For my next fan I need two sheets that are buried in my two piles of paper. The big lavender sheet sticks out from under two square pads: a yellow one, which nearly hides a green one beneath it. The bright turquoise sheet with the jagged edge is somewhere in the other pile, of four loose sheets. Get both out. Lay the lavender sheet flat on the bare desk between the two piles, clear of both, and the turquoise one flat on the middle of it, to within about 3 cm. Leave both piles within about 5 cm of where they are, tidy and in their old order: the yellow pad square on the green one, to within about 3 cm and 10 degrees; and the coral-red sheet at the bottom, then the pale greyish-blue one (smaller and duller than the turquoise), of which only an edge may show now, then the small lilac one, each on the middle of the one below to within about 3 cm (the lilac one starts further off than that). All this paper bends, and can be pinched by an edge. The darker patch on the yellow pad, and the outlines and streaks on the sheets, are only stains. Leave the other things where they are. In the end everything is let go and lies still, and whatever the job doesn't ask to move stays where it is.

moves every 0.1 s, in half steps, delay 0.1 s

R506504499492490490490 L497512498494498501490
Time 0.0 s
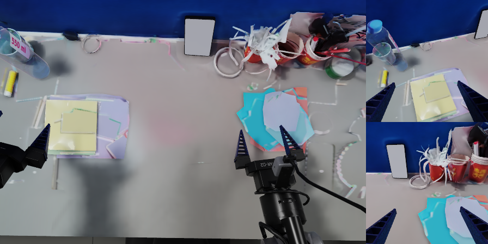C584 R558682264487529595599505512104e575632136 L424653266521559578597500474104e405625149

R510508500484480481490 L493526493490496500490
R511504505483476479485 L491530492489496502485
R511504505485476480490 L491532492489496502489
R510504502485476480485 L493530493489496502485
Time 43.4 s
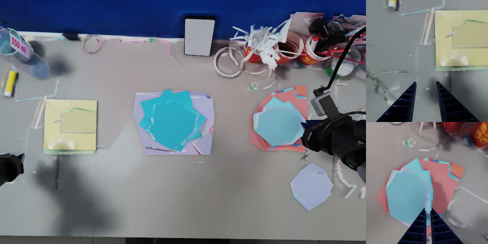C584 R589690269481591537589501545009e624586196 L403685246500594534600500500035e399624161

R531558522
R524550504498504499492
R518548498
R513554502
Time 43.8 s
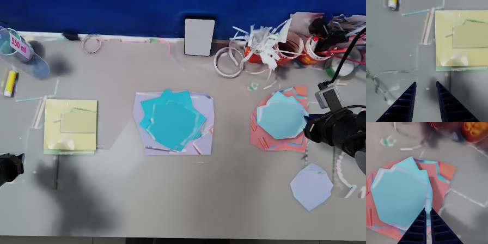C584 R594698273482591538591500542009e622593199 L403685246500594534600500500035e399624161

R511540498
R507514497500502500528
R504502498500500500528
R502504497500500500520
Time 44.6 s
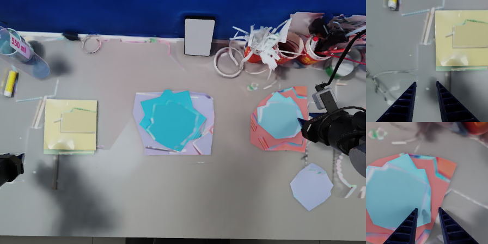C584 R596704273482591538591500541036e621596199 L403685246500594534600500500035e399624161

R503458478
R505414457
R500440471
R492486490
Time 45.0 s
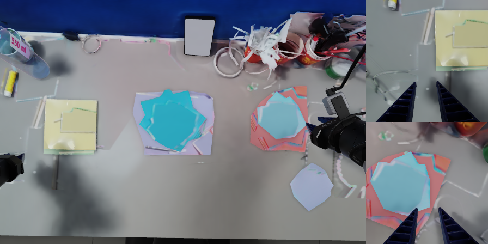C584 R597694269483590539591500541036e624588195 L403685246500594534600500500035e399624161

R495502497
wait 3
R499502497e500500500
R498504492497502501500e500502500
R497508483494506498500e500502500
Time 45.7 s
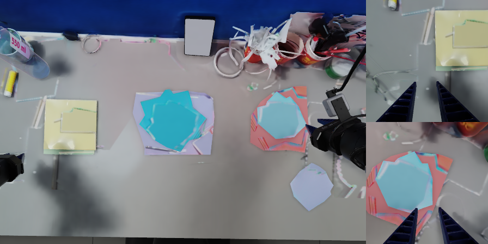C584 R596694268482591538591501541036e625587194 L403685246500594534600500500035e399624161

R495512475493510500500e500504500
R491516467490512500500e499504497
R494520459488514499500e499506497
R491520457488516499500e499506497
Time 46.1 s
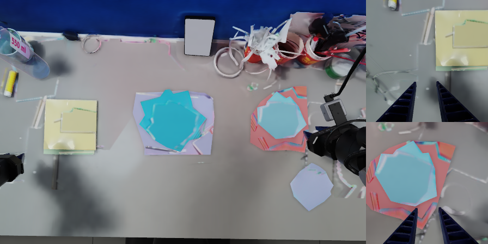C584 R596696262486593534594502533036e625587194 L403685246500594534600500500035e399624161

R493522451487520498500e499506497
R491520450487522498500e501506496
R492518448488522499500e501506496
R494518449490524498500e500506493
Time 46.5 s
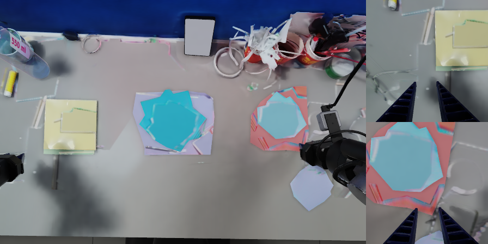C584 R594700253492596528599504517036e625589193 L403685246500594534600500500035e399624161

R496516449489528495500e499508494
R494514452492528494500e499508494
R496510453495528494500e500506493
R495508455496530495500e500506493
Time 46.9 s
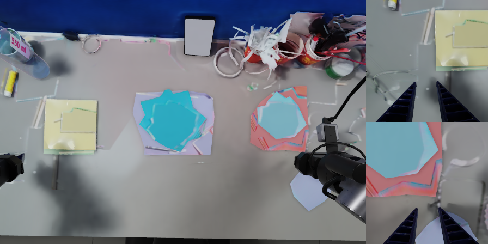C584 R594703243501597522600500495036e625590192 L403685246500594534600500500035e399624161

R496506461498530496500e500506493
R495504465501530496500e500508493
R494500469503530495500e500508493
R493498471505528496500e499506494
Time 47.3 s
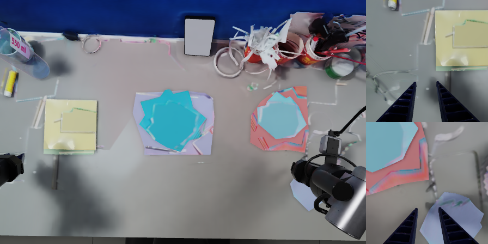C584 R594704236510597521596496471036e625592191 L403685246500594534600500500035e399624161

R494498477505526496500e499506494
R495496479506526499500e499506494
R493494485507524500500e499504494
R496494485507522497500e501506496
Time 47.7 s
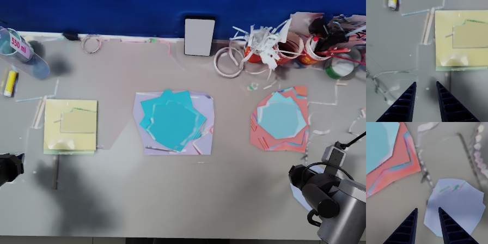C584 R593703232517596523587497452036e625593190 L403685246500594534600500500035e399624161

R494494488507520500500e499506497
R492496490506516502500e501504496
R497496493506514499500e499504497
R496496495503510499500e498504499
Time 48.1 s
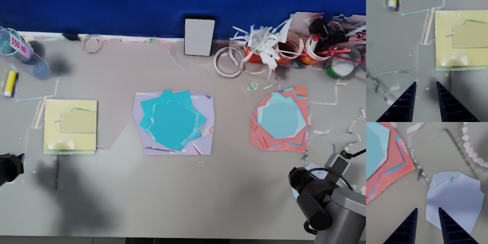C584 R592702230521594526579499439036e625594189 L403685246500594534600500500035e399624161

R498498496e500500500
Re501498498
hold
hold
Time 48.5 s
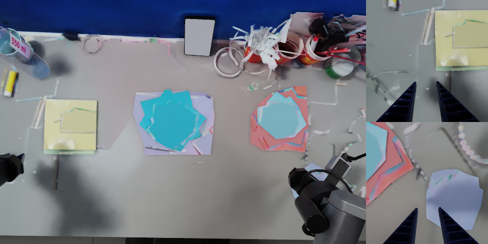C584 R592701230522594526578500437036e624595189 L403685246500594534600500500035e399624161

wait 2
R500512500502502501500
R500522500
R502528497
R503530495
R502524497
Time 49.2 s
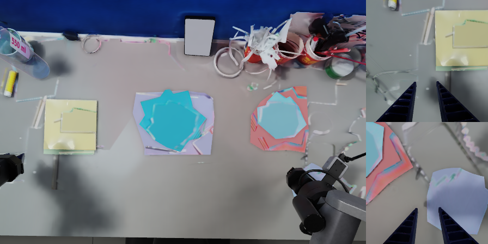C584 R591706230521594527577501436036e624597189 L403685246500594534600500500035e399624161

R504516498
R503508499501498498464
R501504498501498498464
R499502497500500500479
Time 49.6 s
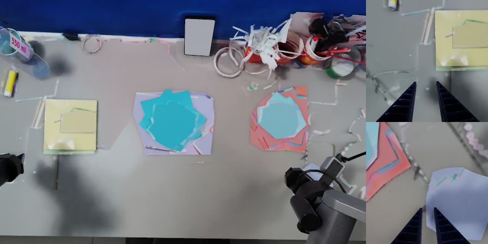C584 R592708230521594527577501437015e623599188 L403685246500594534600500500035e399624161

R501502498500500500492
R501502498500500500492
R501500498500500500492
R501470498
R501440498
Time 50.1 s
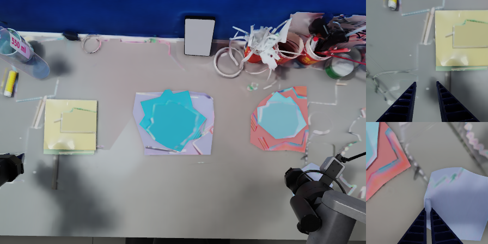C584 R592707229522594527577500437009e623598188 L403685246500594534600500500035e399624161

R497456508
R494486508
hold
R498498503
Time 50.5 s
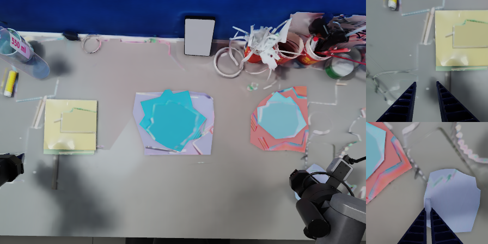C584 R592701229522594527577500437009e625593188 L403685246500594534600500500035e399624161

R499498504
R499498504
hold
hold
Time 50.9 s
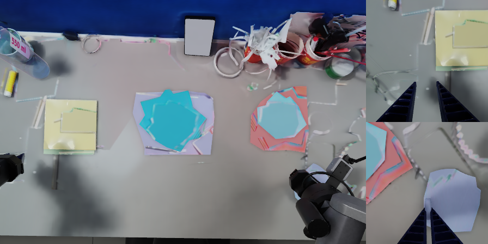C584 R592701229521594527577501437009e625594188 L403685246500594534600500500035e399624161

hold
hold
R487472533502500497492
R477446565507500493492
R470448579512498494492
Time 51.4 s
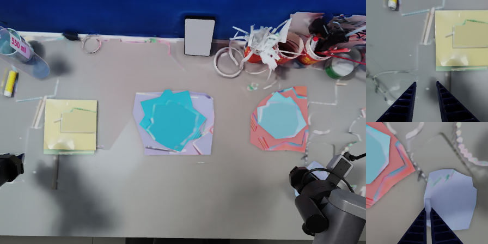C584 R591697233524593528577499436009e624594191 L403685246500594534600500500035e399624161

R473466567508498496492
R477474562506500495492
R481482567507500493492
R477490569509500494492
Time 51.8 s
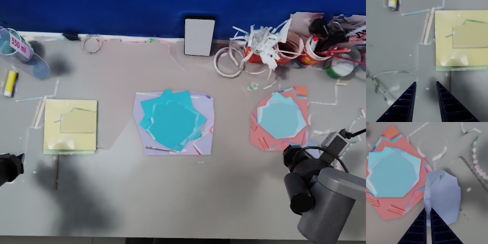C584 R585690247527590533578500437009e620599199 L403685246500594534600500500035e399624161

R479494566509502494492
R478498567507500493492
R479500568506500495492
R481502567506500495492
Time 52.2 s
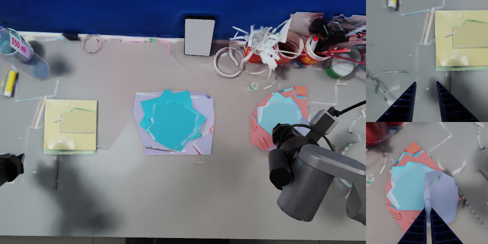C584 R580689261531587538578500437008e614605207 L403685246500594534600500500035e399624161

R480508564507500493492
R476514563507500493492
R480514554507500493492
R482534536506502495492
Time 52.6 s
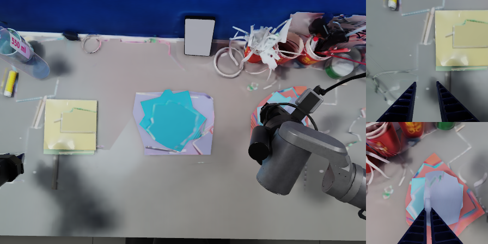C584 R575691274534584543578501437008e605611215 L403685246500594534600500500035e399624161

R481558521
R489546509
R498538503
R497546505
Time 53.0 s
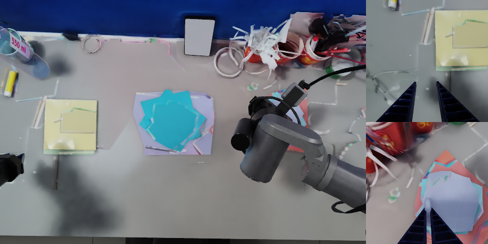C584 R571699279536582544577501437008e599616218 L403685246500594534600500500035e399624161

R498536499498500499528
R505514496498500499528
R504504498499500497520
R502502497
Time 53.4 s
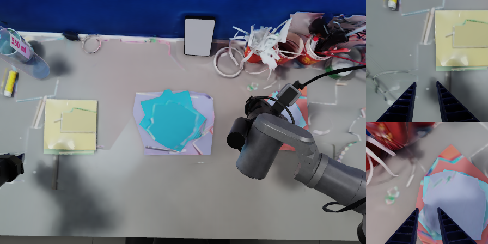C584 R570704280536582544577500437034e596618218 L403685246500594534600500500035e399624161

R502502497
hold
hold
R508458478
